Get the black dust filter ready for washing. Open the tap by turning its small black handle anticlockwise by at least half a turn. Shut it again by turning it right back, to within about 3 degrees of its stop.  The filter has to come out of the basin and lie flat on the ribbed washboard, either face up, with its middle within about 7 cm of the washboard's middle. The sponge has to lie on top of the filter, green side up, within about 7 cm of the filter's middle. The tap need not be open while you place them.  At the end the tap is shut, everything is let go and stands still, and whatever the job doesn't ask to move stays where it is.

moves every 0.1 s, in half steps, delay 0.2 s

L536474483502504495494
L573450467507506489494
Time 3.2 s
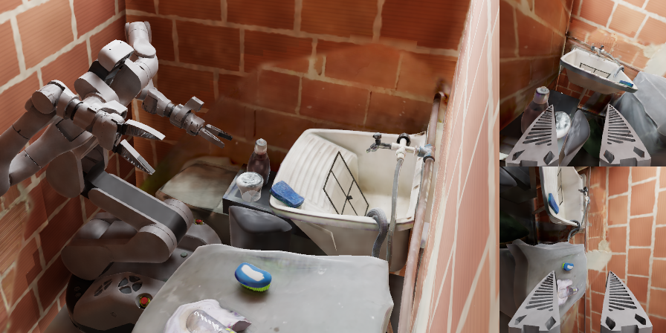C534 R438701553587536467532407485119e314735561 L478779700588536469480468407119e394701792

L588438455508508487491
L589436451508510487495e528518501
L587436452508510487492e536518500
L589430453507508485495
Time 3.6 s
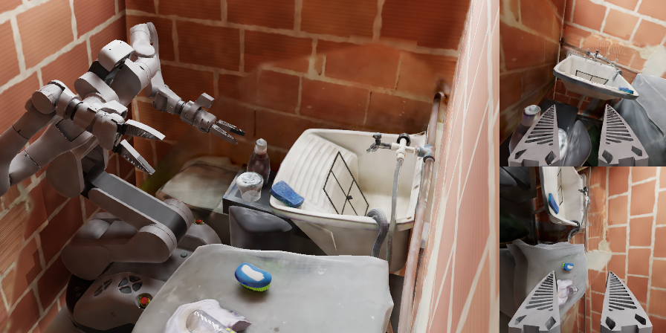C534 R438701553587536467532407485119e314735561 L494769693589531466473475407107e400702792

L591432450505508485492
L591432450508510487495
L591434452510510486492
L590436455510510486495
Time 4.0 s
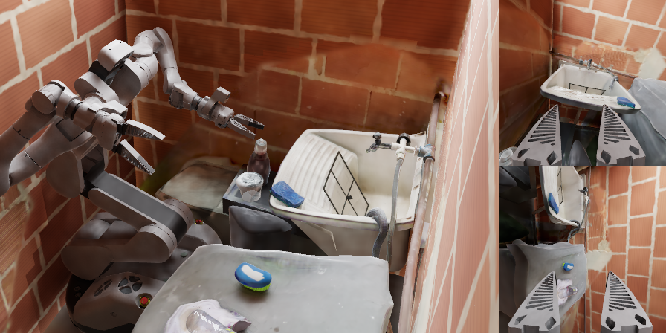C534 R438701553587536467532407485119e314735561 L513756685590525463467482407097e410704790

L592436454507510485492
L591434452507510485495
L591434452508508487492
L591434452508508487495
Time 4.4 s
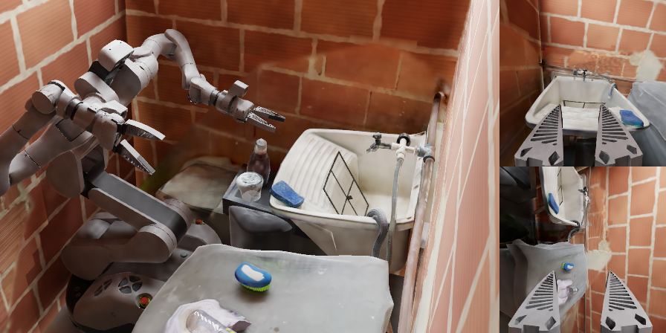C534 R438701553587536467532407485119e314735561 L531744676589518459460491409086e423702786

L591436452510510486492
L591436452510510486495
L566456466505506490493
L559446470500504489500e540544486
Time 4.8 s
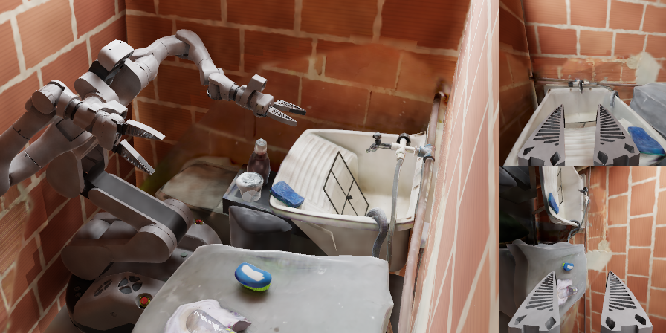C534 R438701553587536467532407485119e314735561 L547736669588516455455500411075e434701781

L564436471499502485500e543538484
L564438471500502487500e547532483
L564440471498502488500e549526482
L562442471498502488500e549524482
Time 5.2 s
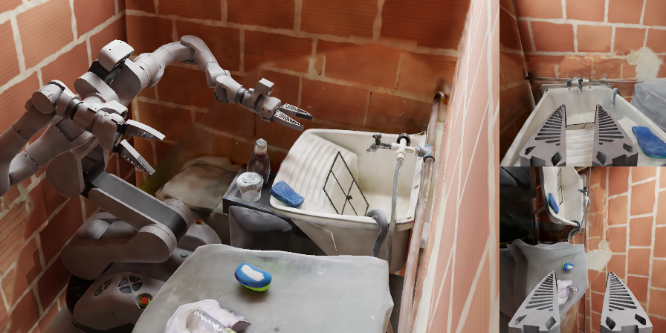C534 R438701553587536467532407485119e314735561 L552738666588516454454502411071e439707779

L558444473498502488500e545540484
L553442475498502488500e538556486
L536444481496502489500
L525470487496500495500
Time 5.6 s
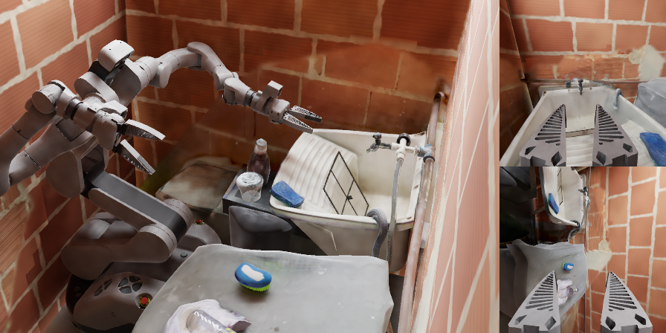C534 R438701553587536467532407485119e314735561 L561735662588514454453504412071e445713777

L526496489e516558486
L529494487499500498500e517564483
L527500486
L527504486499502498500
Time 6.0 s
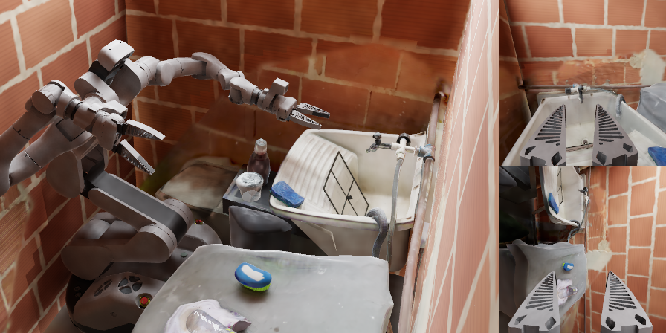C534 R438701553587536467532407485119e314735561 L566732660588511454453504412071e449722774

L529500487
L529500487e519530481
L528498488e519528481
L519502489499500498500
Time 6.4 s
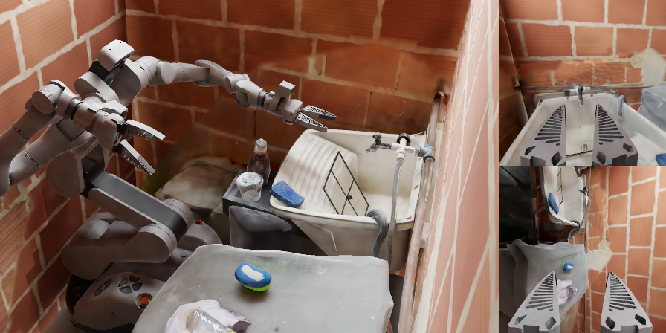C534 R438701553587536467532407485119e314735561 L571733658588510453452505412071e452728771

L520502491501500497493
L524502489502502499493
L528500488
L529500487
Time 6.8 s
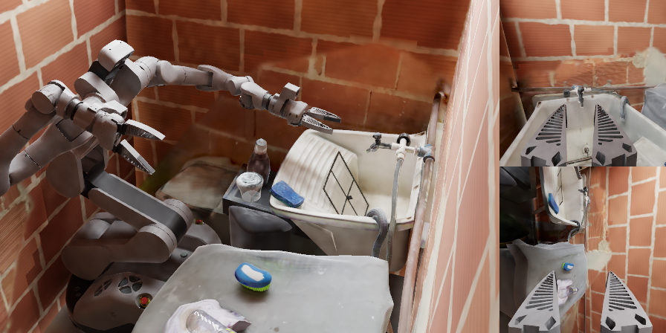C534 R438701553587536467532407485119e314735561 L576735655587510452452505413063e455732768

L529502485
L528502488499500498500
L528502488
L527502486501502497500
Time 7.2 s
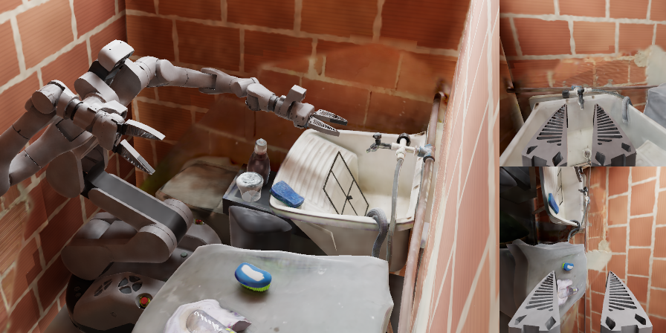C534 R438701553587536467532407485119e314735561 L581736653587510452452506413063e459733765

L519498489
L518498491
L520500491
L522500490
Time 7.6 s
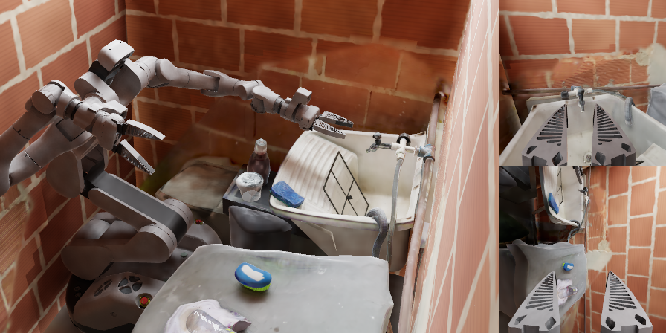C534 R438701553587536467532407485119e314735561 L585737651587510452451507413063e461734762

L520500491
L516502492
L514502493499500498500
L512502491
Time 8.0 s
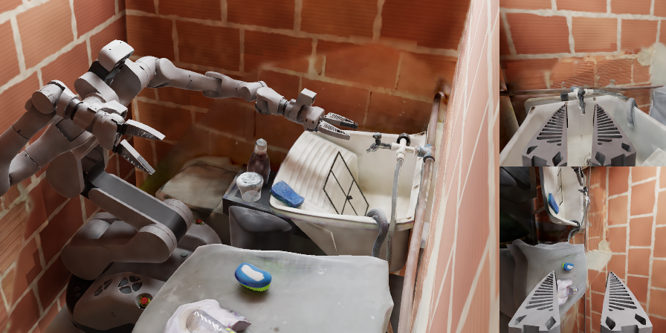C534 R438701553587536467532407485119e314735561 L589737650587509452451507413063e463735759

L512502491
L511500494
L511500494501502497500
L509498495
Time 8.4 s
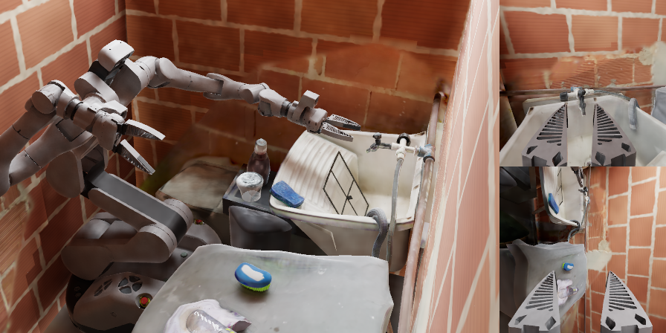C534 R438701553587536467532407485119e314735561 L591738649587509452451507413063e464736757

L509500495
L509498495
L508500493
L509500495
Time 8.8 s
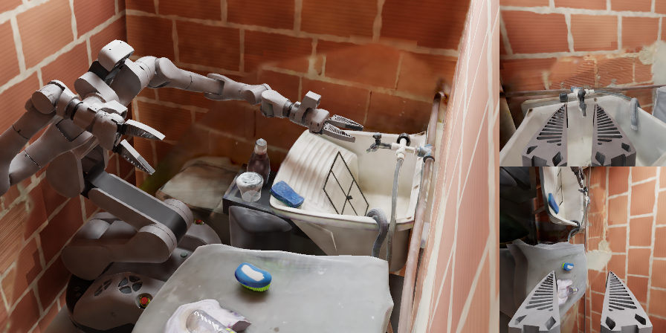C534 R438701553587536467532407485119e314735561 L593738648587508451451508413063e465736756

L509500495
L509498495
L508498493
L508500493
